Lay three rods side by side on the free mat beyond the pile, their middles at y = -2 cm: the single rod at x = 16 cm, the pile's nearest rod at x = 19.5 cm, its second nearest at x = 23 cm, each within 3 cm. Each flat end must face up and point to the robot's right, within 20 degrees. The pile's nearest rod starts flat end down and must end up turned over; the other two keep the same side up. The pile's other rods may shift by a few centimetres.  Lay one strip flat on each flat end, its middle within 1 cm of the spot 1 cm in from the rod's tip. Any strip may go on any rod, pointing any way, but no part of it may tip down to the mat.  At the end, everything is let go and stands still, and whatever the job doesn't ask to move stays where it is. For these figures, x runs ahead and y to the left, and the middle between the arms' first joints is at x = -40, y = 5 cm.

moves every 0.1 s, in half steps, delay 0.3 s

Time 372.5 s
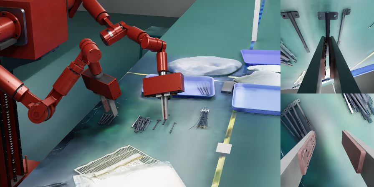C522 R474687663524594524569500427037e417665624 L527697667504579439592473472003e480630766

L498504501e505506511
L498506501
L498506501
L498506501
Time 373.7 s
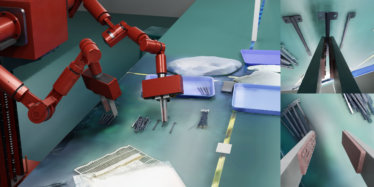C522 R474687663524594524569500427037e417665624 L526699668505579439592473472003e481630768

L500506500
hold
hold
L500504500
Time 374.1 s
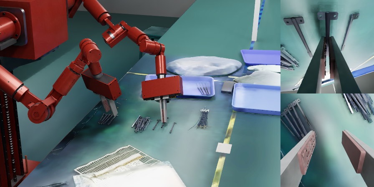C522 R474687663524594524569500427037e417665624 L526701668505579439592473472003e482630768

L500506500
L498504501e504504507
L500500500
L500500500
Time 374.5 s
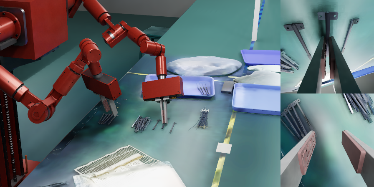C522 R474687663524594524569500427037e417665624 L526701668505579439592473472003e482630768

hold
hold
hold
L500498500500500500514
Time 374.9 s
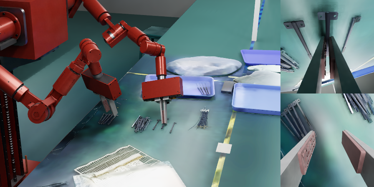C522 R474687663524594524569500427037e417665624 L526701668504579439592473472003e482630768

L500498500500500500510
L499490504
L498482507
L494476523
L488468537
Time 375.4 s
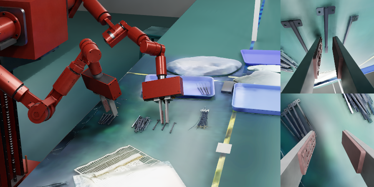C522 R474687663524594524569500427037e417665624 L526700667505579439592473472014e482630769

L487476552506508492524
L484480557510514486524
L485484553517526474509e507516529
L488488548524540463500e500508508
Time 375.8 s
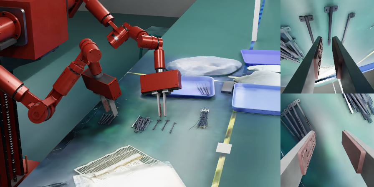C522 R474687663524594524569500427037e417665624 L524694673504579439591472471021e486635778

L488490543526544463500
L488488543524544461500
L489490545522544462500e498516515
L487492546520546464500e491528513
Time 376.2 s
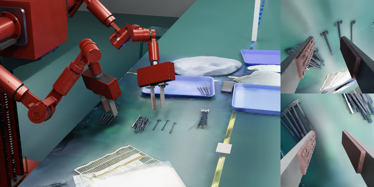C522 R474687663524594524569500427037e417665624 L520692684509586449574460446037e488638785

L486494548519546465500
L485492546519548465500
L488492550519548467500e499524530
L486490548517550467500e490536530
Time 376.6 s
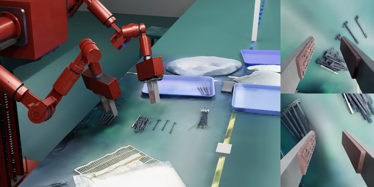C522 R474687663524594524569500427037e417665624 L517689694518589459536455418037e489639788

R499492503 L481494548513552469500
R499484504 L484496551514552471500
R502476520 L487496552515554472500e497522551
R502472535 L484494551513556475500e489532552
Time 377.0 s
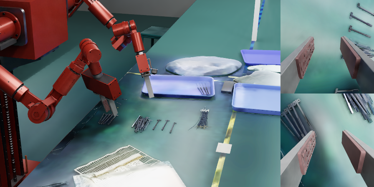C522 R474686663524594524569500427037e417665625 L514687704526589462490463408037e489643796

R502480554503500497500 L480496552510554478500
R505490570505500494500 L483496553510556478500
R506502586508498491500 L483496553511558482500e494510562
R505508599510498491500 L483496553510558484500e486518557
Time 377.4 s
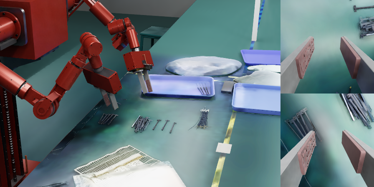C522 R474682667525594524569500427037e420662627 L510686713528587459450477417037e490646806

R503518599510500491500 L481498554509558487500
R503524599509500489500 L482498556509558489500
R503530591510500491500e480516517 L481496554508560493500e496492547
R503534585510500491500e485514505 L481498554509560495500e494496535
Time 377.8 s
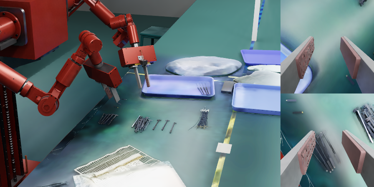C522 R475682688531590529569500427037e418664638 L506685726520587454412495452037e489646822

R504536566506500492500 L479500553510560499500
R502536554506500494500 L481500554511560501500
R502534539505500496500 L484498549509546501500
R500534527503500497500e493508485 L484500545507534502500e499494511
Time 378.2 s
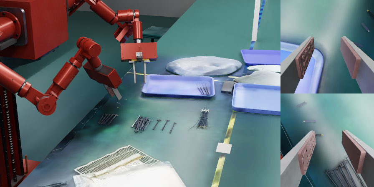C522 R476688705537586535568500427037e414668643 L502685736505589454400501492037e489643833

R500524515e503502476 L489504531503518501500e494510508
R501518502 L493506517
R501508502 L497504509
hold
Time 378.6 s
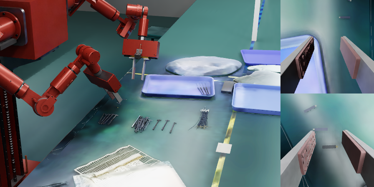C522 R477696715540583538569500427037e410671644 L499684748488591461405501530037e491637838

hold
hold
R499514496
R496528495
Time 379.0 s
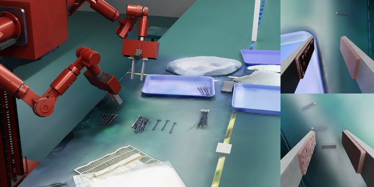C522 R477698715541583538568500427037e410671643 L498685750488592462405500531037e490638839

R496524495
R499514496e506500479
R499508498e510496478
R502506499
R500506500
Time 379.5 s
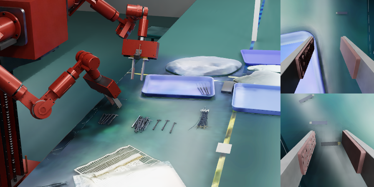C522 R476702715540583538568500427037e408673641 L498685750488591462405500531037e490638839

hold
R500500500
R500500500500500500500
hold
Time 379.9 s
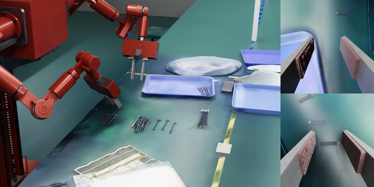C522 R476702714541583539568501427037e409672639 L498685750488591462405500531037e490638839

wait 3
R500502500
hold
R500502500500500500463
R500502500500500500463
R500502500500500500475
